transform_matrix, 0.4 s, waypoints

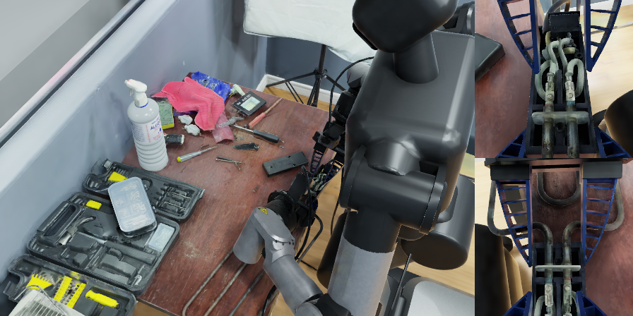R 151 -76 68, 15 66 -74, 98 -22 0, 31. L 166 -23 31, -19 -85 -49, -97 22 0, 45. Camera 22 746 1131, 26 -58 -77, -91 -41 0
right matrix: 0.165 0.975 0.147 0.151 0.720 -0.221 0.658 -0.076 0.674 -0.002 -0.739 0.068; gripper: 0.031
left matrix: -0.113 -0.975 -0.194 0.166 -0.481 0.224 -0.847 -0.023 0.869 -0.003 -0.494 0.031; gripper: 0.045

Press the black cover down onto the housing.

right matrix: 0.215 0.957 0.194 0.162 0.707 -0.290 0.645 -0.085 0.674 -0.002 -0.739 0.075; gripper: 0.072
left matrix: -0.116 -0.974 -0.195 0.166 -0.486 0.227 -0.844 -0.022 0.866 -0.003 -0.500 0.031; gripper: 0.031
